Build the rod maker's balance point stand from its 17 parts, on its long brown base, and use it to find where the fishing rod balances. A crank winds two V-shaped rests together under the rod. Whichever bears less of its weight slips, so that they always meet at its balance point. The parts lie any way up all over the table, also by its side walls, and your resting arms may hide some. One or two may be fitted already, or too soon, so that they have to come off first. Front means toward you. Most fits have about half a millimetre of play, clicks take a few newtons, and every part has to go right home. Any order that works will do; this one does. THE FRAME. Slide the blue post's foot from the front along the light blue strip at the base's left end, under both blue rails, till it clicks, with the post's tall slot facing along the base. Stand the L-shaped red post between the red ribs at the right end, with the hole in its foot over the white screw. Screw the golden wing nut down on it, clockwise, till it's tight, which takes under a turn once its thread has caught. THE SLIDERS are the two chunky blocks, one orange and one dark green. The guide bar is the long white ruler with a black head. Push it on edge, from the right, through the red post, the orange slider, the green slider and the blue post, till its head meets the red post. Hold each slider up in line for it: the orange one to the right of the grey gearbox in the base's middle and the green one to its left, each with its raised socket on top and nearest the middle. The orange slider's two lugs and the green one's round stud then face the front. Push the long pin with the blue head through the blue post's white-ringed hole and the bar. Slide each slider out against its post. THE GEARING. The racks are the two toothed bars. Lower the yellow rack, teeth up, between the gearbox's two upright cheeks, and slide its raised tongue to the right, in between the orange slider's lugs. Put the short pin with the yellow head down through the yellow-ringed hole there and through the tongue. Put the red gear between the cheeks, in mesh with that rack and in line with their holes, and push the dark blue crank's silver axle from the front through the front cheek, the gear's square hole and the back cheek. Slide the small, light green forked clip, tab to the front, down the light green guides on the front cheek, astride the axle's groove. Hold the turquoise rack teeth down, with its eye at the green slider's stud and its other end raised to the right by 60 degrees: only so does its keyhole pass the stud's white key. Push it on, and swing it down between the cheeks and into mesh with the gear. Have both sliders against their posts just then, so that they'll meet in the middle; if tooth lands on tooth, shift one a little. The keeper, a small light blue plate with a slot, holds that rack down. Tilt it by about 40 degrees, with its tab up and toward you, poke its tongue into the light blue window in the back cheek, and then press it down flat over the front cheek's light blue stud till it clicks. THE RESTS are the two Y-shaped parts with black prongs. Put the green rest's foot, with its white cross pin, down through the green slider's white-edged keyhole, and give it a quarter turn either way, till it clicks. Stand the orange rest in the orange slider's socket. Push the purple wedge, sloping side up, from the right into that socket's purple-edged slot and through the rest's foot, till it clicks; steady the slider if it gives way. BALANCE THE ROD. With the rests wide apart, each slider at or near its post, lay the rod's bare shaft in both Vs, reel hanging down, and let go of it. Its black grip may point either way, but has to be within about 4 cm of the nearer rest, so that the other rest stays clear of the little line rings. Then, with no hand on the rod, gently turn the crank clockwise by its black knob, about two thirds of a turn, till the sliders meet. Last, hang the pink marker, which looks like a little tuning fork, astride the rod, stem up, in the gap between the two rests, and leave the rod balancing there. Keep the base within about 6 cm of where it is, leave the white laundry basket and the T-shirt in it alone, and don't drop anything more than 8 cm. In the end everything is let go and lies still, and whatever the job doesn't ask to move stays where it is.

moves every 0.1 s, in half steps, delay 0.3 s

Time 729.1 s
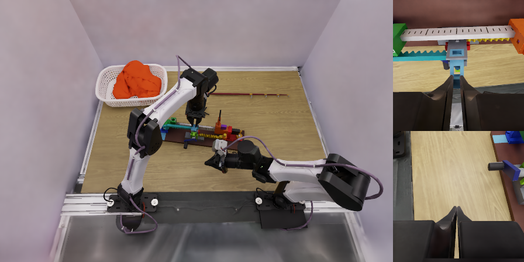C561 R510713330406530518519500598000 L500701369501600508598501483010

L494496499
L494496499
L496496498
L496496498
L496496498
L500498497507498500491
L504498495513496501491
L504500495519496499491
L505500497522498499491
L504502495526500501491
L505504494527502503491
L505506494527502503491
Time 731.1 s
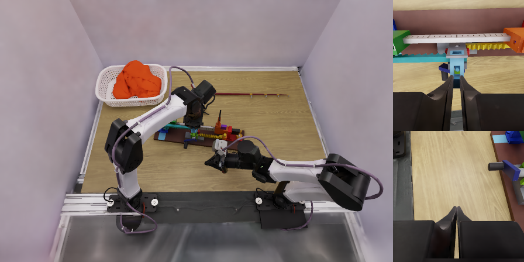C561 R510713330406530518519500598000 L500702367507591540599498485010

L503514490532500504491
L503514490532500504491
L503516490531500505491
L503516490526502506491
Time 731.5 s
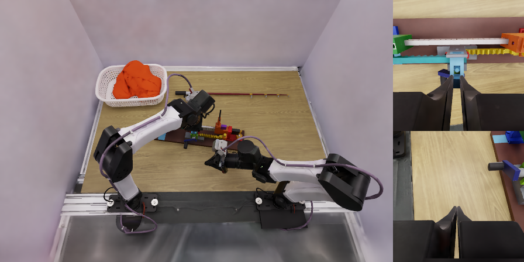C561 R510713330406530518519500598000 L500703366509583554599499485010

L501518492522502507491
L500520490516502508491
L499522488511502509491
L498526487508502511491
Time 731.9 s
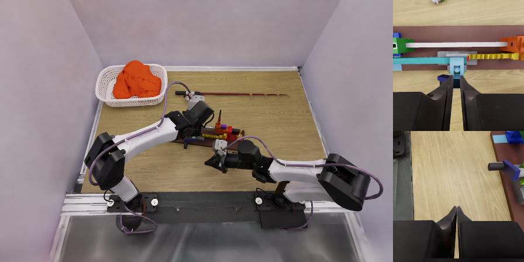C561 R510713330406530518519500598000 L500704365511575566599499486010

L497528485506502513491
L497528485505504514491
L498526487500504514491
L498526487498504514491
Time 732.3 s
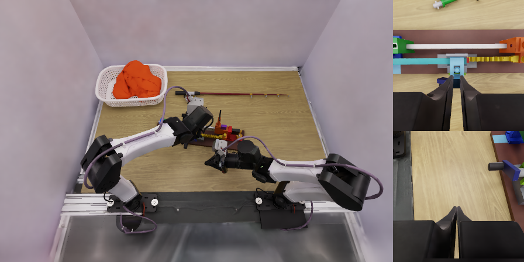C561 R510713330406530518519500598000 L500704365511570570599498486010

L498526487498504514491
L498526487498504514491
L498526487498504514491
L496524488495504513491
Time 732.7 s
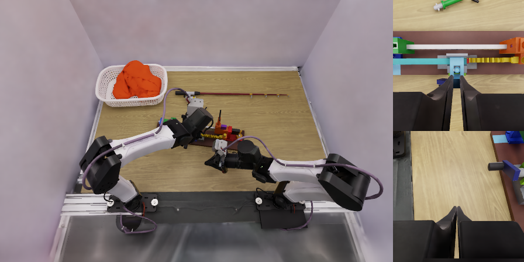C561 R510713330406530518519500598000 L500704365511569572599499486010

L496524488493504510491
L496524488491504509491
L497522490493504507491
L497522490492504506491
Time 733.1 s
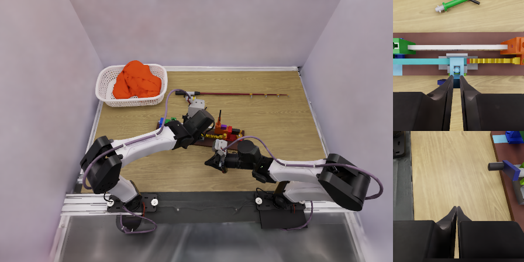C561 R510713330406530518519500598000 L500704365509567574599501486010

L497522490492504506491
L497522490492504506491
L497522490492504506491
L497522490492504506491
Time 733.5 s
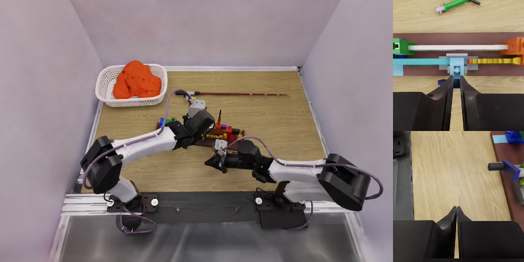C561 R510713330406530518519500598000 L500704365509567574599502486010

L497522490491504504491
L497522490491504504491
L497522490491504504491
L497522490491504504491
R500500500500500500529 L499512496495502503518
R500500500500500500529 L500502500500500500518
R500500500500500500524 L500502500500500500516
L512496496497502492500
L514496495497504492500
L514496495496504491500
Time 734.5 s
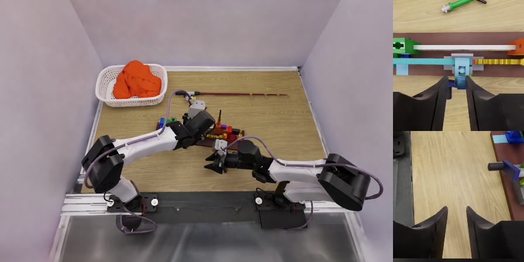C561 R510713330406530518519500598028 L498705366505566575599507488026

L515482490497504490500
L514468482497504490500
L513446476495504489500
L515424472494506487500
R496488505497502500500 L507430503487514478500
R494474512494502499500 L501444536481522467500
R494474512494502499500 L501460543480522465500
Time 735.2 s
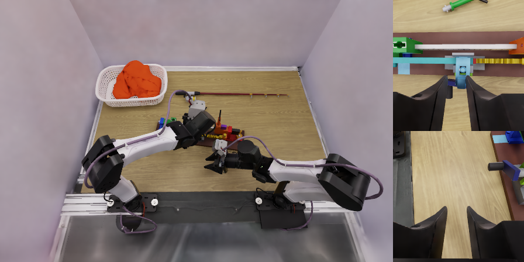C561 R510713330406530518519500598028 L497703365503567574599509487027

R490470517487506495500 L492468565490524465500
R489474523476510490500 L482472584502524469500
R486468529469512488500 L468480604510524469500
R493484522472512488500 L468482589513518476500
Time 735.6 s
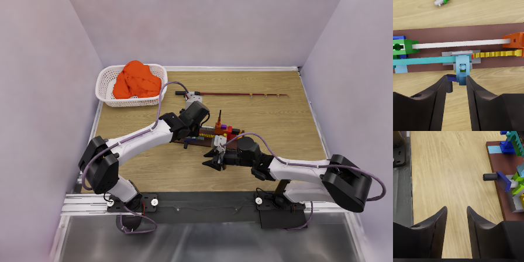C561 R508707332406528519520498598028 L497702366515575564598498480028

R497500520467512484500 L470486585517522476500
R498510521461514479500 L520480567519540462500
R492496530457518481500 L540478570522552452500
R497496524465514486500 L543470560522544455500
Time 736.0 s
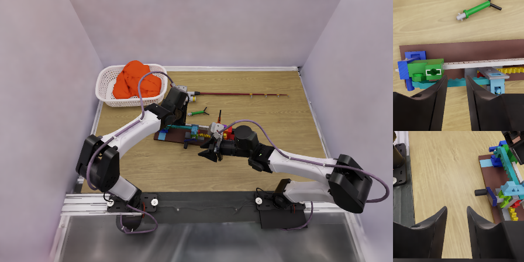C561 R504696337407528522524506597028 L480705380515577563598495482028

R502502520465516486500 L526472567530542459500
R503508522461516483500 L503480584541540464500
R498498531458520483500 L481486602548538464500
R497490537457522484500 L458490611558534471500
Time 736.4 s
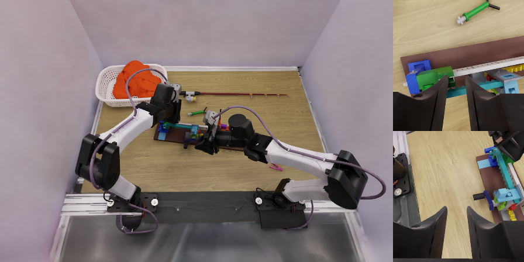C561 R501691342409534523531517594028 L480706382534575557593482468026

R501492536455524485500 L434490621569528480500
R505502531457524484500 L417496625573520489500
R510516517465518486500 L421498620568506503500
R508516519462518485500 L394508617571498513500
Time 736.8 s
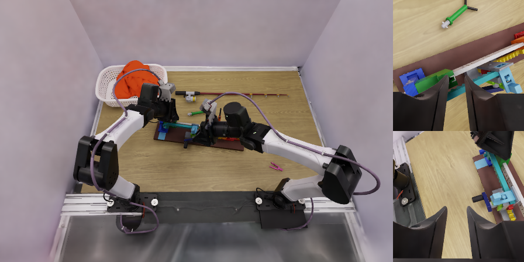C561 R498684349412540525539530587028 L479704383561560551578463450024

R510522510471514486500 L385514628574488521500
R509520509477512489500 L398508629573488519500
R512526499484508492500 L403500626565474530500
R511526495487504492500 L395508631564466535500
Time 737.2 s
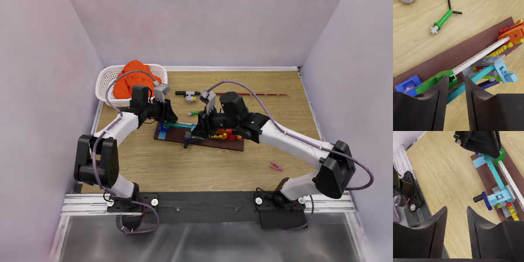C561 R497681353416547526547539579028 L478704381576547545564455438022

R510524497490504493500 L400508625562468535500
R509522499493504493500 L397496625563462536500
R507520500494502495500 L401502620557464535500
R506516501495502496500 L404496617557464535500
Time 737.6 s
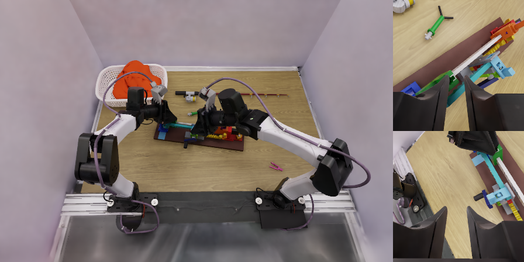C561 R498682353417549526548542577028 L478704381579544543561455435023

R503514500 L404502617553462536500
R502510499 L404502617553462536500
R500506497 L404502617552462534500
R500504497 L404502617552460534500
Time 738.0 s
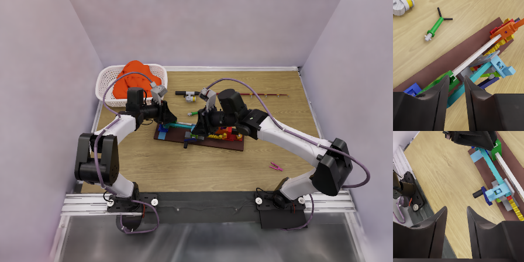C561 R499684353418551526550543575028 L478704381580542543560457433023

R500504497 L404502617552460534500
R500500500 L500500500500500500500
hold
L505498504
L503500508
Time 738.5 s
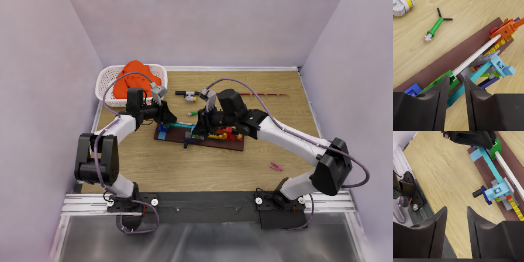C561 R499684353418551526550543575028 L478704381580542543559457432023

L503500508
L502500506
L501500509
L502500506
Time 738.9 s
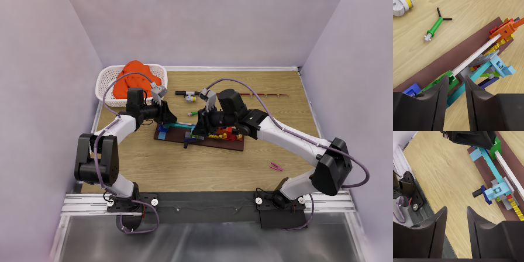C561 R499684353418551526551543575028 L478704381580542543560457432024

L501500502500500500500
L500500500
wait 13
R500500500
hold
hold
hold
hold
hold
hold
R499484506497502500500 L500486500
R498468511493506497500 L502472499
R495452528480514497500 L502452499
R495448541467522494500 L502430499
R499466547455530493500 L493414505508502497500
R506488543447534488500 L487400509513506494500
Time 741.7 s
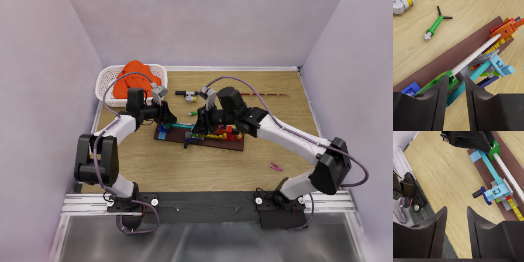C561 R498679355418551527551544574028 L478704380578545543561456434025

R512508531446532487500 L472408523523510488500
R514512527449532487500 L464416536534514486500
R514514520456528490500 L474426536538518485500
R516514518459528490500 L482444540546522485500
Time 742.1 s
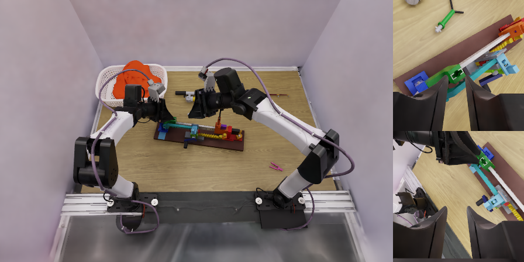C561 R496672365423557529562555557028 L471701383571552547570459441026

R514516520460528492500 L491458546551526486500
R512514521463526492500 L493466552556526485500
R513518525463528492500 L489480547558524488500
R515522528461530491500 L487486544562524490500
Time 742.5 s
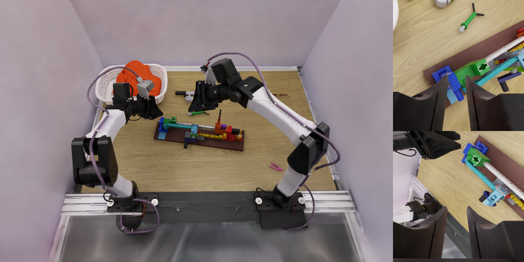C561 R497672370428564528570561537028 L460702388566551556574468442026

R515522524464528491500 L495476541560526491500
R517526527461530491500 L491474539565526495500
R520530528460534492500 L489474537568526498500
R517524517465528493500 L501464526562528498500
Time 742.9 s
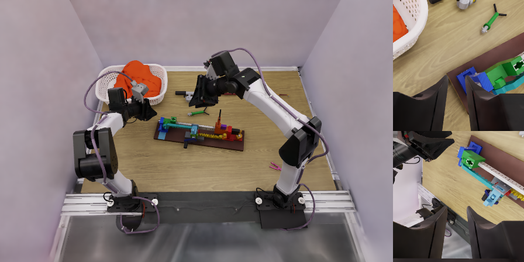C561 R497673377433569527574564518028 L451712393562546563577478441026

R521532522463532492500 L512460521555528495500
R520534525460534492500 L523452518551530496500
R523540535457540491500 L532442514546532492500
R527550537454544491500 L536440509537532491500
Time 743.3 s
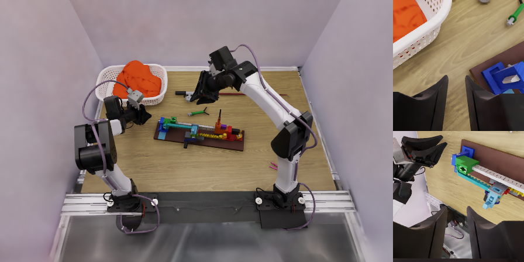C561 R499675382438574526577564500028 L444719396558541570579489440026

R532556534451546490500 L540434508533532488500
R532556531451546490500 L542434504529532489500
R532556531451546490500 L543438501526530489500
R534560530451546490500 L543440499525530487500
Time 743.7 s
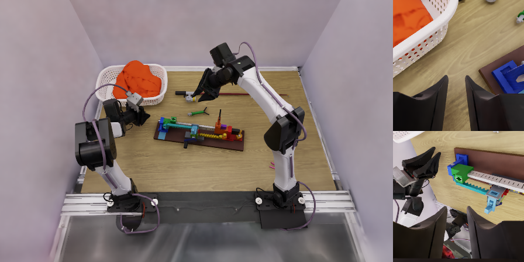C561 R501681390445580523575560472028 L442721398558536573579497439026

R536568526451546490500 L542442500523530488500
R536572523450546489500 L539450497519528489500
R537574521452548488500 L535460494515524490500
R535574522453548489500 L530466494510520490500
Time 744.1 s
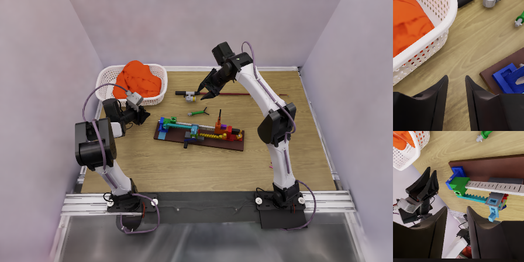C561 R505689399451585519567550446028 L443718399560532573577500436026

R539582517452548488500 L524474495507516493500
R539584517455548488500 L518482494503512493500
R535588514455548488500 L510486497502506496500
R533592511456546487500 L504490499
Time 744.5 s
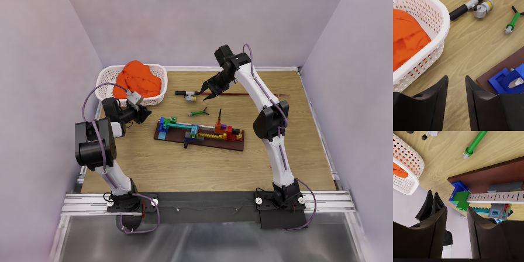C561 R510699405457590512555536424028 L446715398566526570573502431026

R524570503463536489500 L500494500
R517566496469528490500 L498496501
R512558489471522491500 L498496501
R508554487474520491500 L498496501
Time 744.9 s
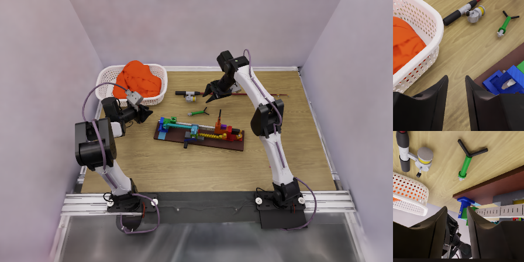C561 R514712410463593505538520410028 L447714398569524568570500429026

R505554487476518490500
R508550484477514492500
R508534484483510493500 L497504502
R503526480485506493500 L498504501
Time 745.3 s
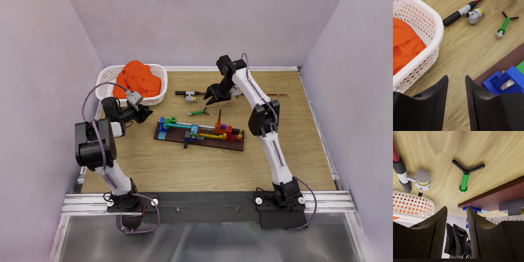C561 R514719411465594501530512405028 L447713398569524569570501429026

R500520480485504493500 L498504501
R499526478485504493500 L498504501
R498530477485502493500 L497504502
R500534468483502493500 L497504502
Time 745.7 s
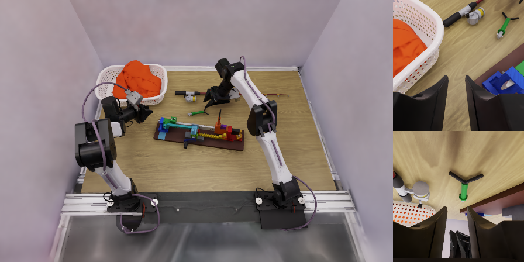C561 R514723412465594499527509404028 L447713398569524569570501429026

R499532471485502493500 L498504501
R499532471485502493500 L498504501
R497522475488500494500
R495506479492500496500
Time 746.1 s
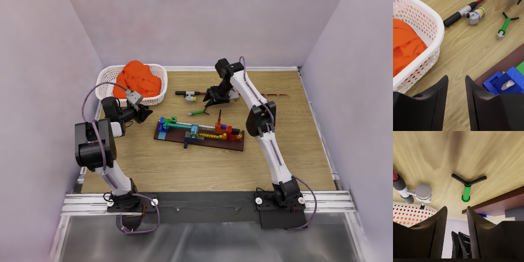C561 R514725412466594498526508404028 L447713398568524569571501429026

R496502481492500496500
R497508478491500494500
R497508478491500494500
R497510475491500494500
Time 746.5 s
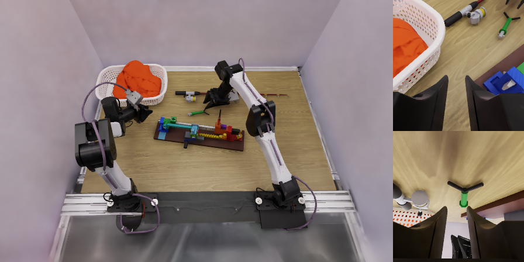C561 R514727412466594497525506403028 L447713398568524569571501430026

R497510478492498496500
R498510484493498497500
R500502490
R504502495
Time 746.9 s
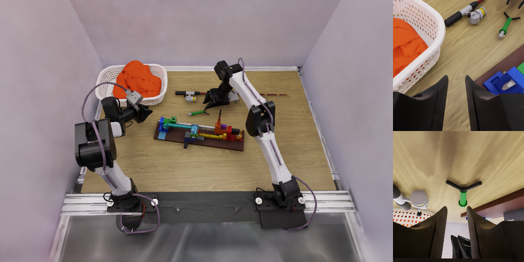C561 R513727410468594495525504403028 L447713398568524569571501430026

hold
hold
R501494504
R500490507
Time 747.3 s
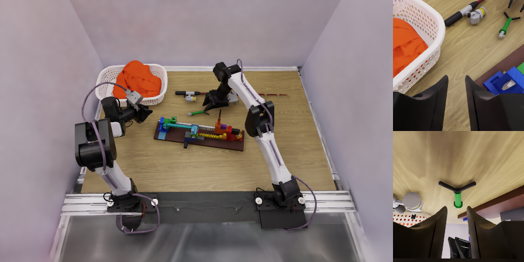C561 R513728408469595492526501403028 L447713398568524569571501430026

R500490507
R487502506
R477510506
R477512506
R472518503
R473526500
